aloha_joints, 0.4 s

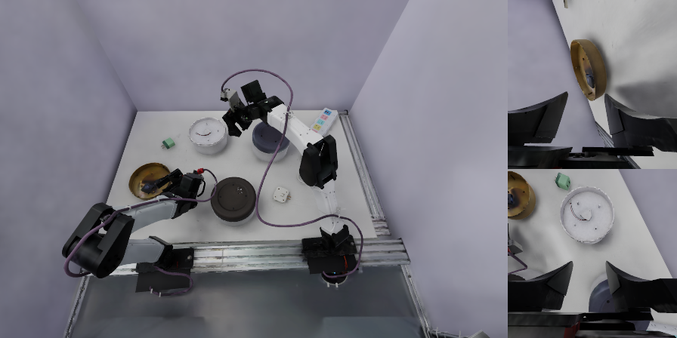R joints 30 129 124 -40 -23 -20, 477 28 175, 38 66 -64, 87 -50 -1, 70. L joints -29 78 23 0 -53 40, 267 324 66, 70 52 -50, -37 -33 -87, 78. Camera -135 6 857, 51 -5 -86, -8 -100 2
[-0.509, 1.354, 0.399, -0.004, -0.921, 0.692, 0.90, 0.518, 2.252, 2.160, -0.691, -0.406, -0.357, 0.80]

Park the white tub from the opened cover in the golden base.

[-0.639, 1.292, 0.473, -0.385, -1.024, 0.443, 0.91, 0.518, 2.252, 2.160, -0.691, -0.406, -0.357, 0.79]
